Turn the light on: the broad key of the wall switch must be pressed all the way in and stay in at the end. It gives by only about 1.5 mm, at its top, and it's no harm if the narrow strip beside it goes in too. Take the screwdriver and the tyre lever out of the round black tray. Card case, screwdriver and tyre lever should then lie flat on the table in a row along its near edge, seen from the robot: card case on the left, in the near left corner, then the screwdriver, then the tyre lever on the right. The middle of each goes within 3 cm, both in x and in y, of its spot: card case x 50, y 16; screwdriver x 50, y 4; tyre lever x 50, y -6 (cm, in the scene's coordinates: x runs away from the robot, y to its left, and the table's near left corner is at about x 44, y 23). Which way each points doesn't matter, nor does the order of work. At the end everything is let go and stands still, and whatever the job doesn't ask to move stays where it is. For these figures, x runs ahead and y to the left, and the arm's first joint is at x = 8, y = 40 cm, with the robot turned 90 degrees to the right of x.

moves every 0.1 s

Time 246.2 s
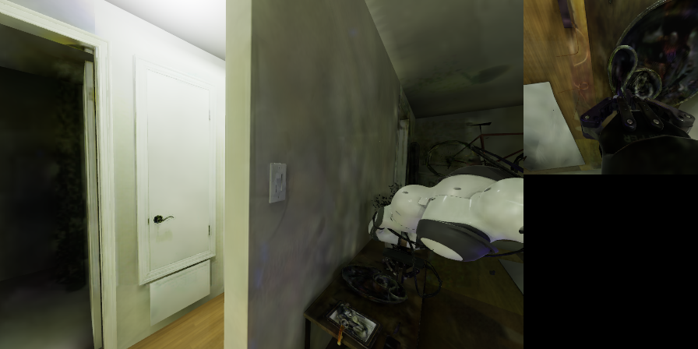C503 R664632451507599513429496570016e610522345

R513500514503493494506
R512499513503494494500
R511498513503494495500
R511498513503494495500
R511498513502494495500
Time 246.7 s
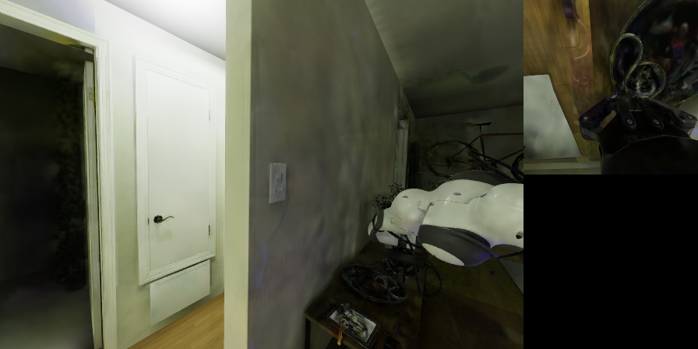C503 R667632454511598515426498567021e612525345

R509498510502495496500
R507498508502496497500
R505498506502497498500
R504498506502497498500
R504498505502497498500
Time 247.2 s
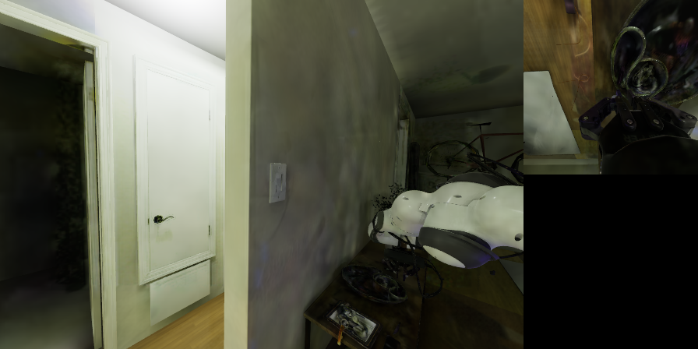C503 R668632456513598516424500565021e612526346

R503498504502498498500
R502499502
hold
hold
hold
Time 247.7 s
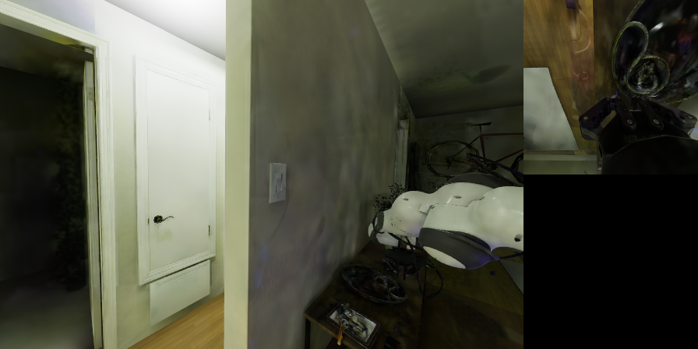C503 R669632456514597517423500564021e612526346

hold
R498500499498495499500
R497501498497489498500
R496501496495483496507
R496501494493478495507
R496501492492476494509
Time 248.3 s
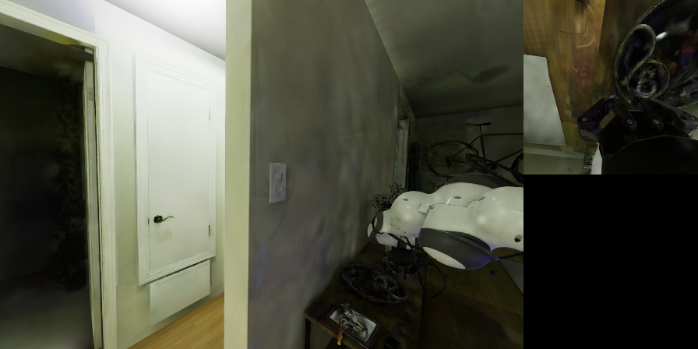C503 R669632456515597516413505550029e612526346

R496501491492474494505
R495502491491474494508
R495502490491474494505
R495502489490474495507
R494503488490474495500
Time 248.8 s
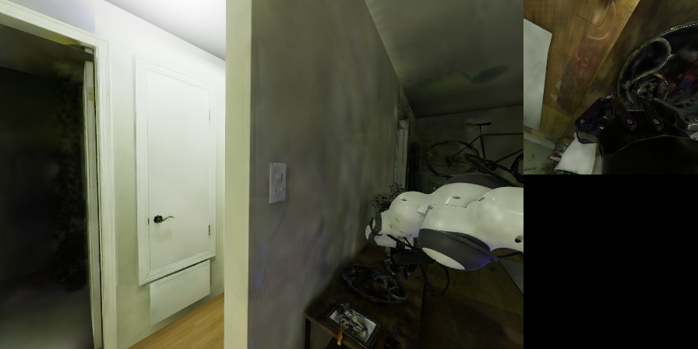C503 R668632455519597514403516521039e611526345

R494503488490474495508
R493503487490474495505
R493502487490474495508
R493502486490474495500
R494501486490474495507
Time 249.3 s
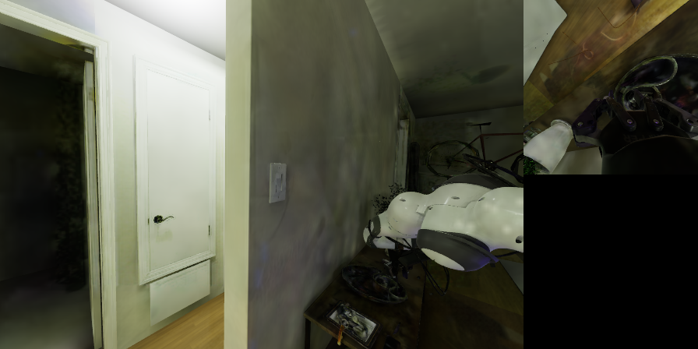C503 R667633454523597511404524486051e610526345

R494501486491474495500
R494501486491474495507
R494501486491474495505
R494500486492477496506
R494499487494480497500
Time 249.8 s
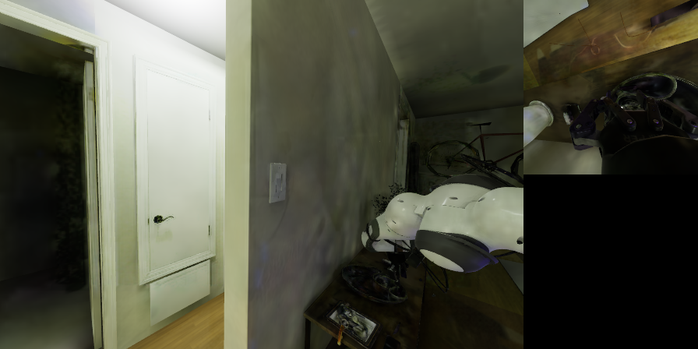C503 R667634452528596509418529451062e608527344

R494498488496487499500
R494497489497493501500
R494496490498497502500
R494496491
R494496491
